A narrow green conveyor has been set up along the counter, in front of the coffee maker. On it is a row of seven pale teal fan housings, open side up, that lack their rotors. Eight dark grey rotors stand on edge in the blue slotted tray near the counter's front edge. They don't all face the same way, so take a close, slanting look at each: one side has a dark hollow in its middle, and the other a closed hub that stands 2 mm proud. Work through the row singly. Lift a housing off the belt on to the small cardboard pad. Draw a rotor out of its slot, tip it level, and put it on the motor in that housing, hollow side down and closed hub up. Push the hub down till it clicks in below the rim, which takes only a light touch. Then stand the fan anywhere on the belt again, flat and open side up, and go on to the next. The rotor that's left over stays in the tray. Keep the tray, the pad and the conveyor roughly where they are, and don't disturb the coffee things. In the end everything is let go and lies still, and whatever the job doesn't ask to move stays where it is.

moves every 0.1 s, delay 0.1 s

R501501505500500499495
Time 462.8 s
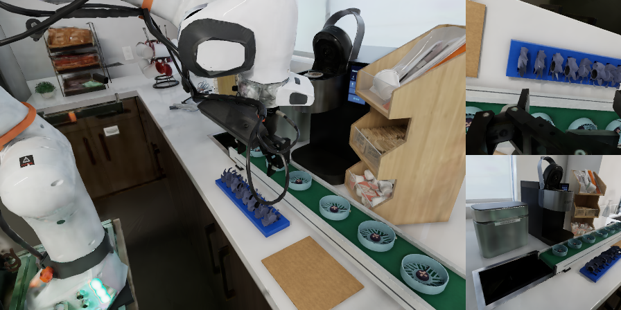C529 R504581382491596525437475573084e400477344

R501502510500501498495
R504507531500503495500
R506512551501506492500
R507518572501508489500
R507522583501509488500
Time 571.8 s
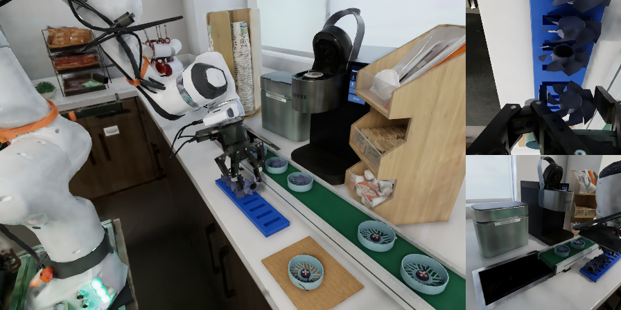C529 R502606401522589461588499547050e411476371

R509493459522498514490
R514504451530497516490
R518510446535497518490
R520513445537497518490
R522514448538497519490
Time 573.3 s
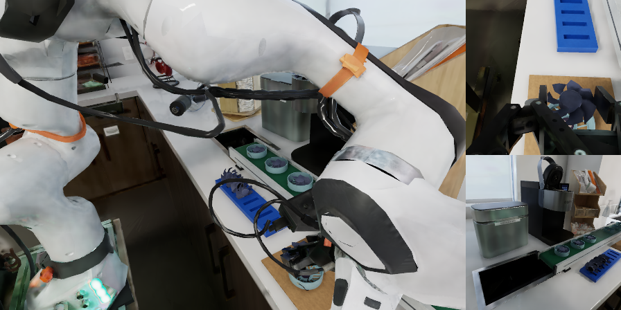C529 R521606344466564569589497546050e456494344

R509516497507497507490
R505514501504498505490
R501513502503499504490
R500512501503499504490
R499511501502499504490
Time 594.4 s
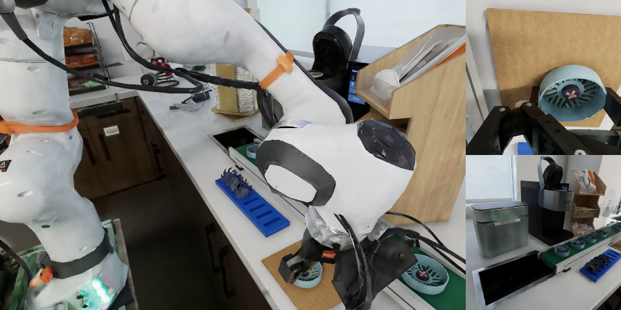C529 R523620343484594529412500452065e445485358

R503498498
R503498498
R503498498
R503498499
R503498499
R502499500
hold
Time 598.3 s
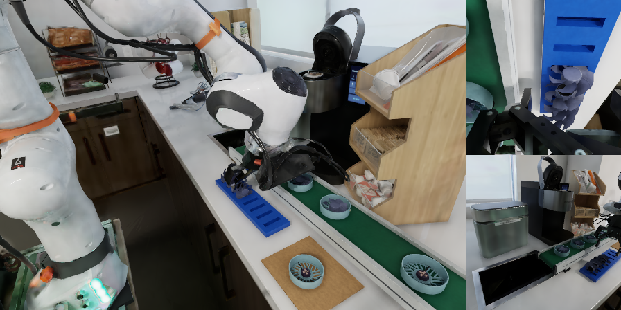C529 R498609406475587543413499451080e423477362

R497527498
R497521499
R498513500
R498508500
R498505499
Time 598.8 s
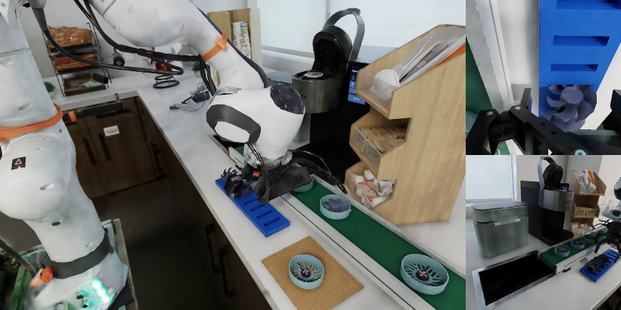C529 R498616405475587542413499452080e427478364

R498504499
R498503499
R498503499
R497503500
R497502500
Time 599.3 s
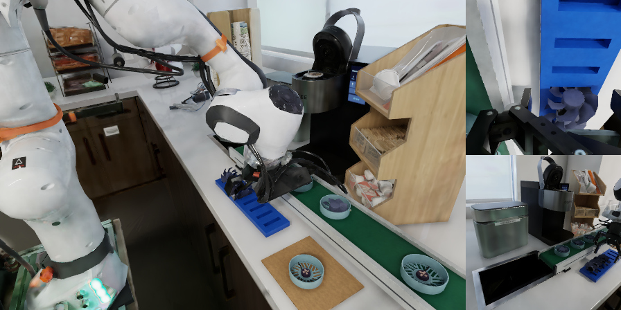C529 R498617406476588542413499452080e427478364

R498500499
R499498499
R500497498
R500497499
R500497499
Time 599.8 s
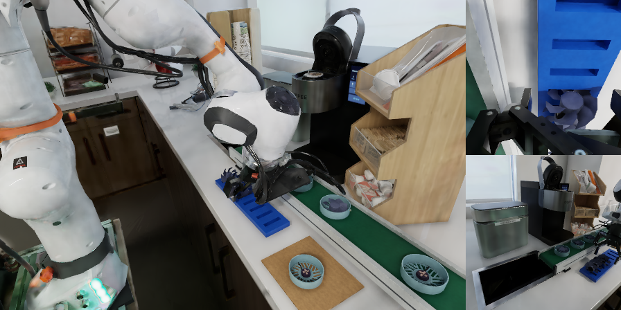C529 R497618405477588541412500452080e427478364

R499497500
R499498500
hold
hold
hold
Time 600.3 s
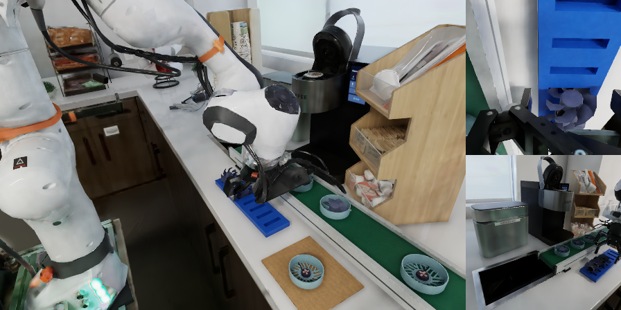C529 R497617405477588541412500452080e426478364

hold
hold
R499500500500500501460
R499500500500500501460
R499500500500500501460
R499500500500500501460
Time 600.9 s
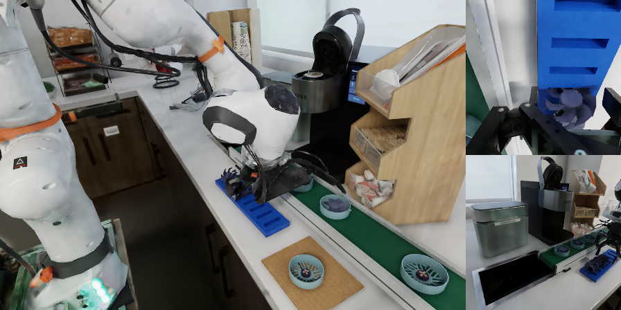C529 R497617405477588541412500452062e426478364

R499500500500500501460
R499501500500500501460
R499498500500500501460
R499494500500500500460
R500481500
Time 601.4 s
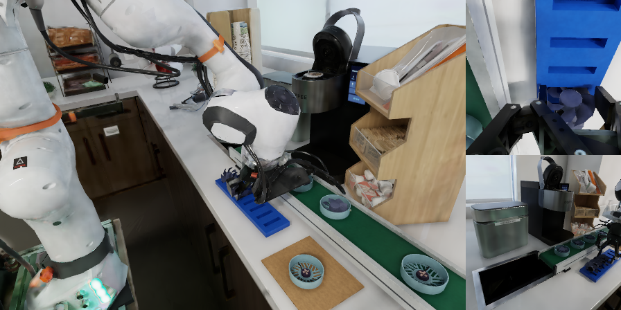C529 R497617405477588542412500452050e426477364

R500468500
R501457497498500500490
R503451494496501499490
R509462482490502494490
R514476470484502491490
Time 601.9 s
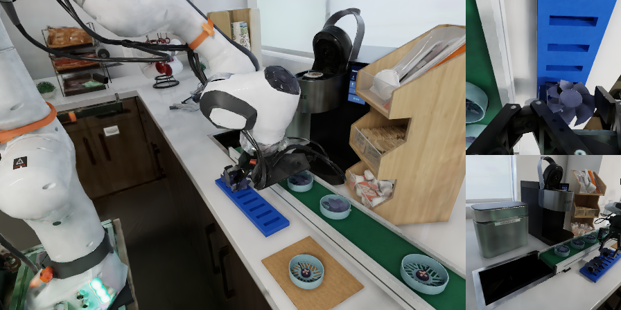C529 R497607405477589541413500451050e419476360

R520491456475503486490
R524502446469503482490
R527508441465503479490
R528509440464503477490
R530508440464502476490
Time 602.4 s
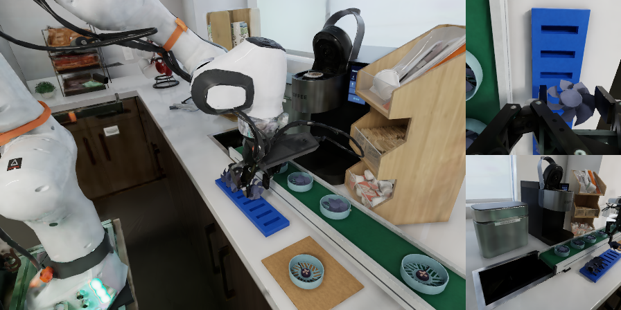C529 R505604386494600508412498452050e411475358

R530507441465502476490
R531506442465501476490
R532507444466501476490
R534510446466500477490
R535513448467500477490
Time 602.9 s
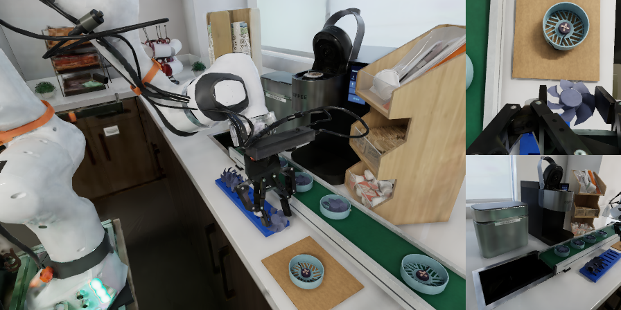C529 R514605360522588459412500453050e412475361

R533514452469500480490
R534513458472500481490
R532512473479500486490
R528513485485499489490
R521514497493499494490
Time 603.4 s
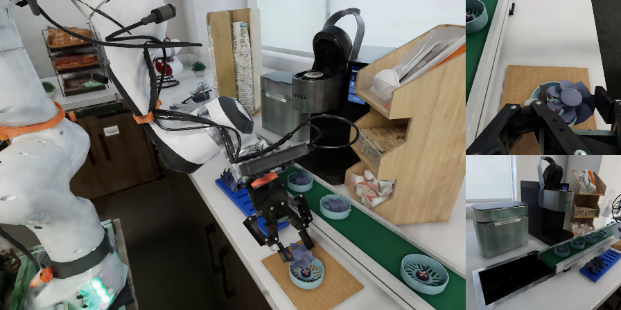C529 R521607340538559428412500453050e425477363

R514515504497499497490
R510515507
R507515509501498499490
R507514509
R507512509
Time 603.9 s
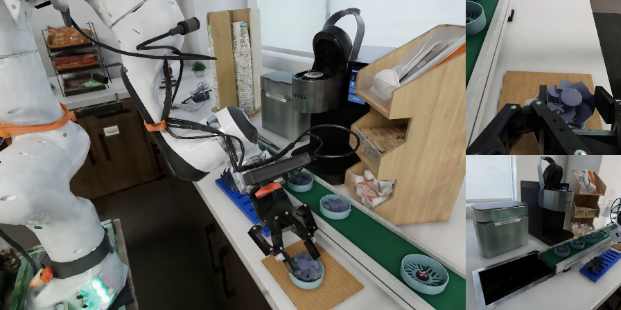C529 R523611337539554425412498453050e432479364

R508510509
R508509509
R508508509
R508508509
R508507509
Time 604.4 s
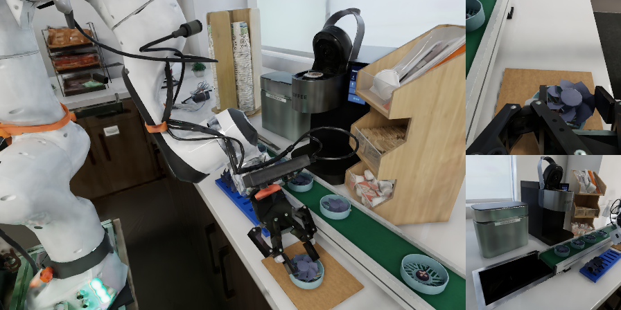C529 R523612338539554425412498453050e433480364

R507507508
R506506505
R504504502
R502502500
hold
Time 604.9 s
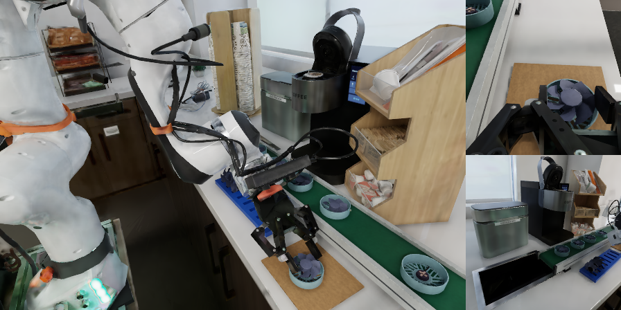C529 R525614340541554426412500452050e435481364

hold
hold
R499499501
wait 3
R499498500
R499498500
R498499500500500501514
R498499500500500501514
R498499500500500501514
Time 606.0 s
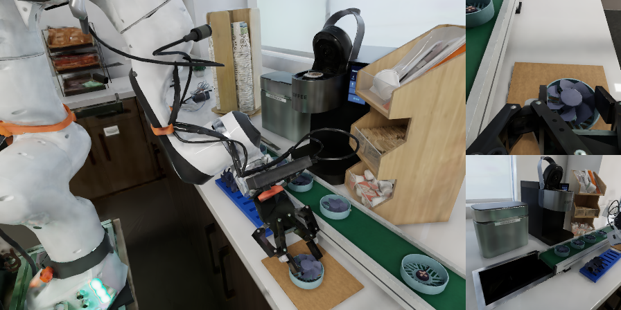C529 R525614340541555427412500452054e436481364

R498499499500500501507
R498496499
R498493499
R498488499
R497484499502501502500
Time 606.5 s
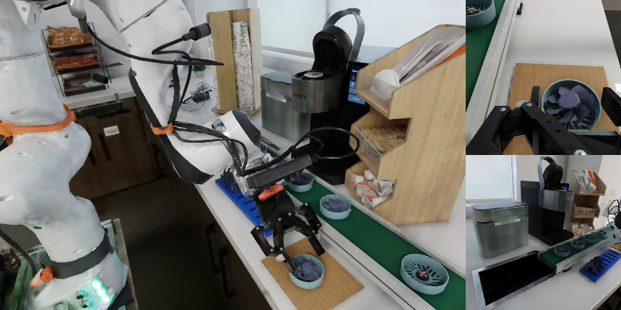C529 R525613340541554427413501452064e435480364

R496488499510501507500
R495492499517501511500
R496495497525501516460
R496497495531500518460
R498498496534500520460
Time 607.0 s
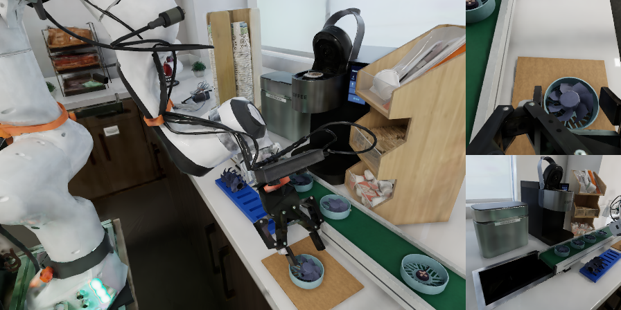C529 R525611341533572439412500452056e428478361

R499499497533499518460
R501501499525499514467
R501503501524498513477
R501505503518498511486
R501506503523498514500
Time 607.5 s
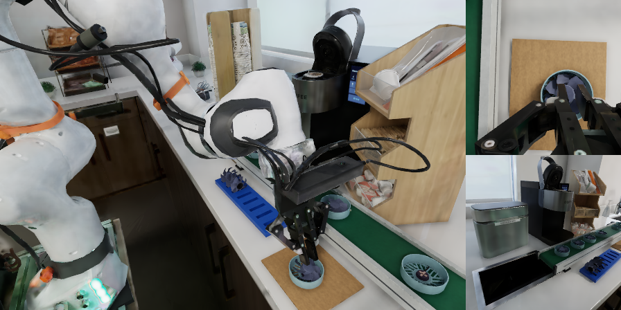C529 R525610340516594471412501453011e423477358

R501507502523499514500
R501508502524499516500
R501510502517498513500
R502513503511498510500
R499517504506498507500
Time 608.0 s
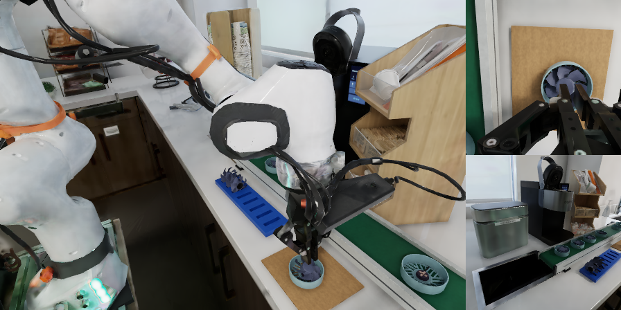C529 R525609340505600496412503453008e425477357

R497519505504499506500
R495520505503499505500
R495520504502499505500
R495520504502499504500
R494521504502500503500
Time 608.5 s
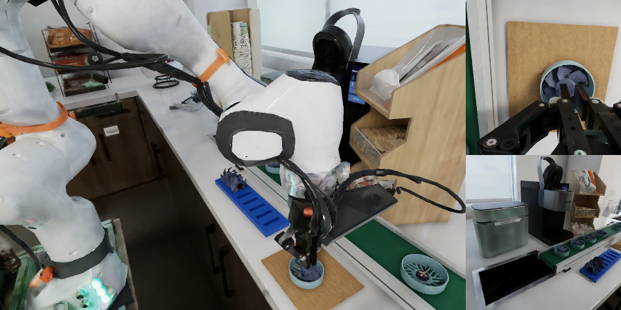C529 R524612340502600498412501452008e428478356

R494520504502500503500
R492518504502500503500
R493515504502500502500
R494513504
R495511504
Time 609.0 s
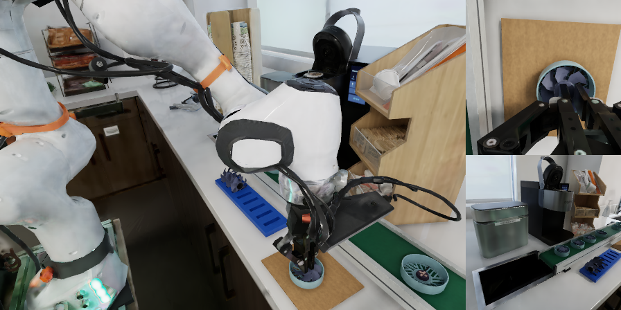C529 R523615341501600498412500452008e430479356

R495511504502500502500
R496505504502500503500
R497500504502500503500
R500492503502499503500
R501484502502499503500
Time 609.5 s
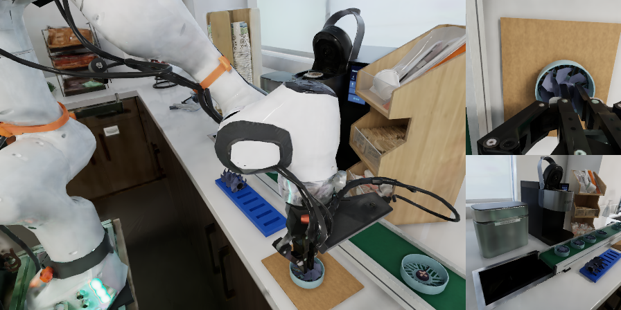C529 R523615341502600499412501452008e430479356

R502485502504499504540
R500489503506499504540
R501496502513499507540
R501502501519499510540
R504506500521499511540
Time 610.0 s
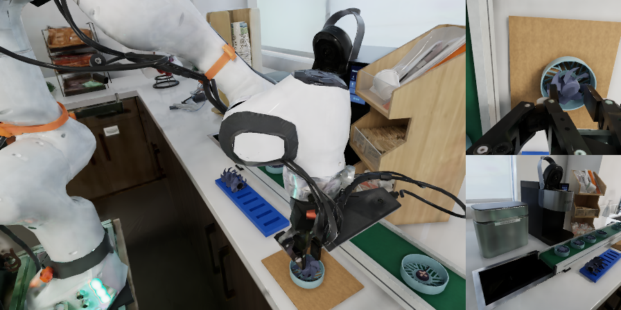C529 R524612342500600506412502452034e430479356

R508509498522499511540
R509511500517498509535
R508510502513498507526
R506508504508498506517
R504505506505498505508
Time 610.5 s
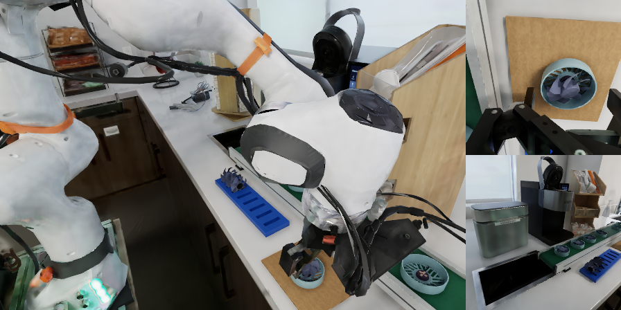C529 R525613340492596526412505453079e436481353

R502503506504499504500
R501502506503499503500
R500502506503499503500
R500502504502499502500
R501503503
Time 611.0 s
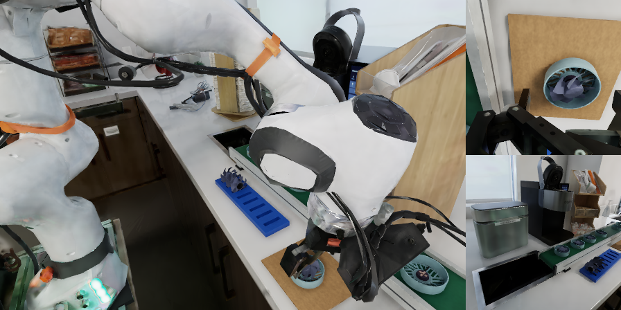C529 R526613341490595528412505452083e439482352

R501502501
hold
hold
hold
hold
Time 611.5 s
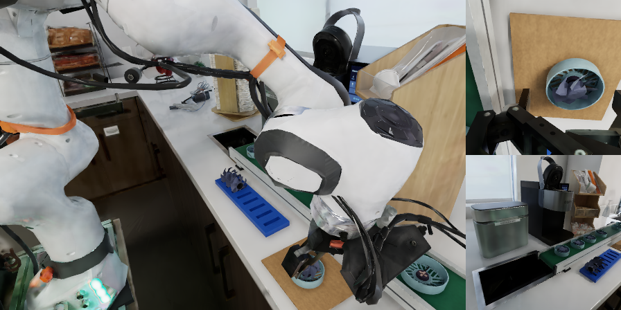C529 R526614341488595529412504452083e440483352

hold
R499499500499500500500
R499498500497500499500
R498496500490500496500
R498494500483500494500
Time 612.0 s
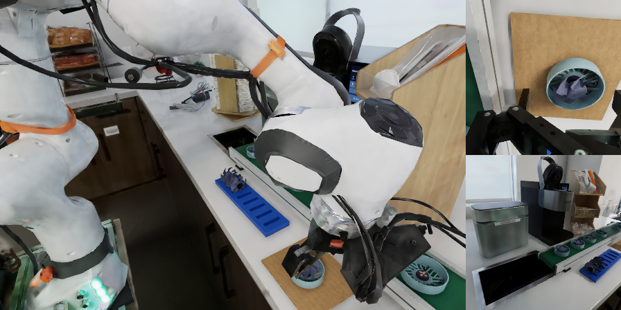C529 R527614342489595528413504452083e440483352

R495492499478501492500
R491490501475502490500
R490490502480502491500
R489491502486502493500
R490493500492502495460
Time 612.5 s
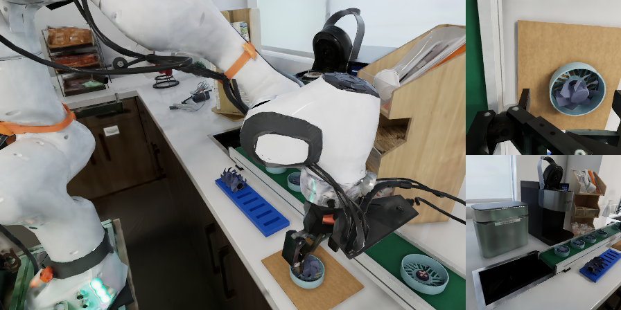C529 R528613342495600506413499450083e435480355

R493495498495502496460
R495497498496502496460
R496498498496502497460
R495498499497501498460
R497498501498500498460
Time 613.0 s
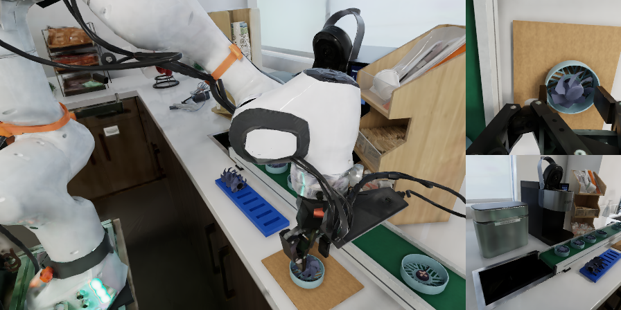C529 R526612341498600501412499452046e431479356

R499498501499500499468
R500499500500500499477
R500500499500500500486
hold
hold
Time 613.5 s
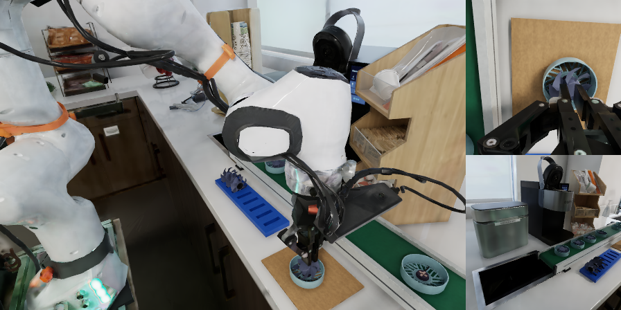C529 R525611342500600500412500452008e429478356

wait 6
R501503500
R500504500
R499508500
R498511500
R498514500
R498515500
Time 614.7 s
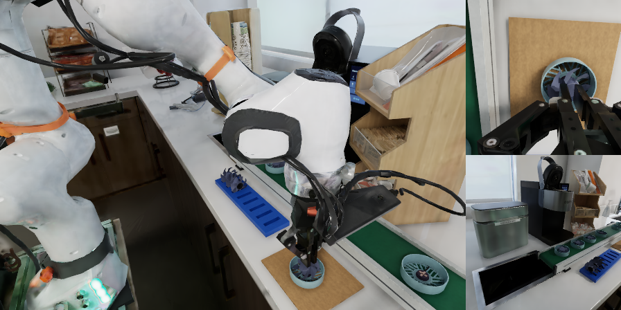C529 R525612342499600500412499452008e430478356

R496515500
R495515501
R494513501
R494511501
R496507501
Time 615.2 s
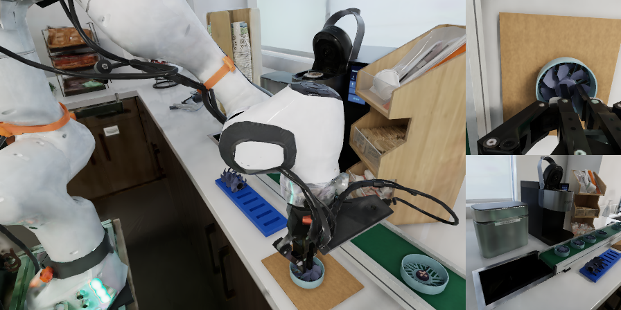C529 R523617342499600500412499452008e431479356

R496507501
R496507501
R496507501
R496507501
R496507501
R498501500
R499496500
R502488500
R504479499
R504481499503500501540
R503484500505500502540
R504492500512499505540
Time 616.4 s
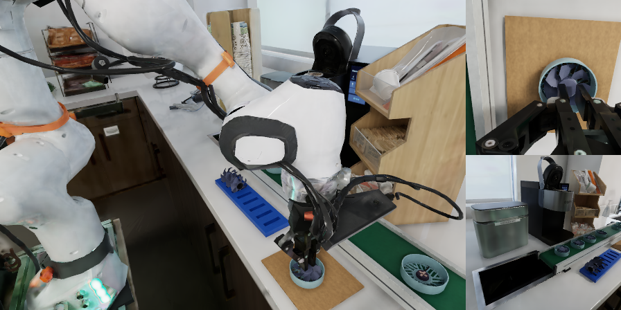C529 R524614341500600500412500452016e430479356

R505498501519499508540
R508502501523499509540
R512505499524499509540
R513507500519498507535
R513507501514498505526
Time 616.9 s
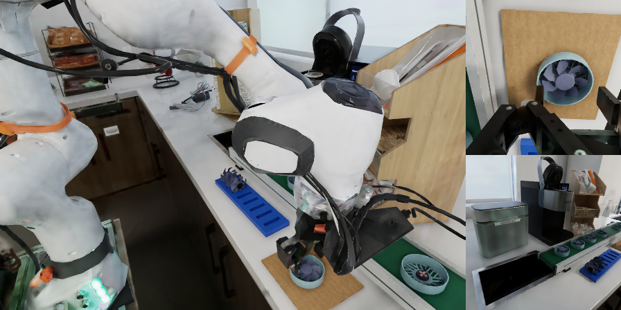C529 R524612341492598520412502453061e434480354

R511505503509498503517
R509502505506499502508
R507499505505499501500
R505498505504499500500
R504498503503499500500
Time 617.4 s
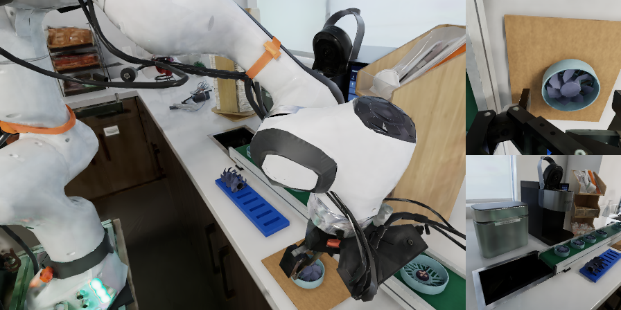C529 R526614341489596527412503452083e439482352

R503500502
R501501501
hold
hold
hold
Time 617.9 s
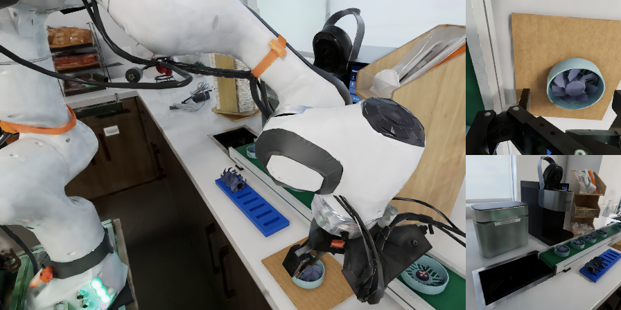C529 R527614341488595529413504452083e440483352

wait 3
R499500500
R499502500
R496507501500500502500
R493512501501500503500
R491517501501500504500
R490520501501500505500
R492517501501500504500
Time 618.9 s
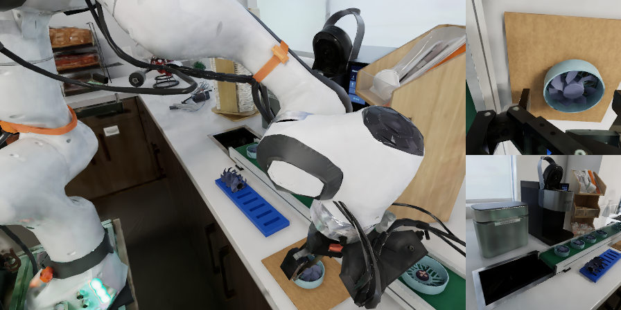C529 R525617342486594529413502452083e442484352

R494512501
R497506500
R499502500
hold
hold
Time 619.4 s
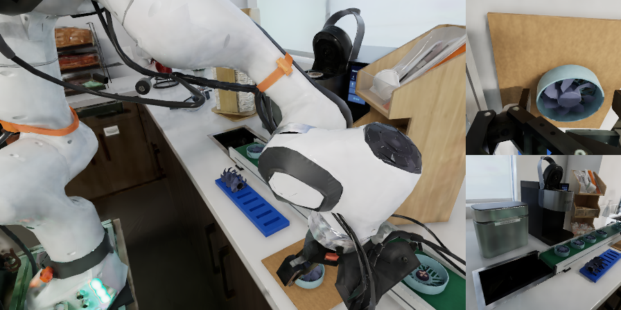C529 R523621342483594530412500452083e444485351

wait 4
R500501499500501500460
R500501499500501500460
R500501499500500500460
R500501500500500500460
R500495500500500500460
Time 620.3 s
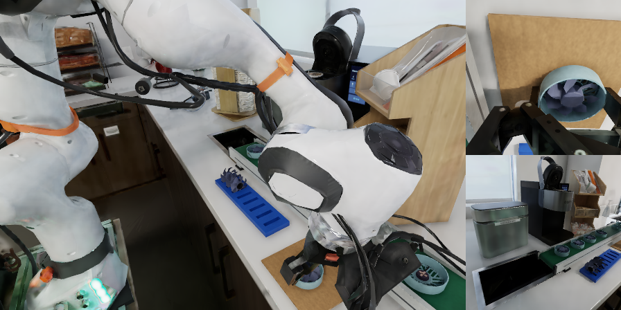C529 R523620342483594530412500452065e444485351

R500490500500500500460
R500467500500500500460
R499445501
R502432501499505500490
R504428501498511500490
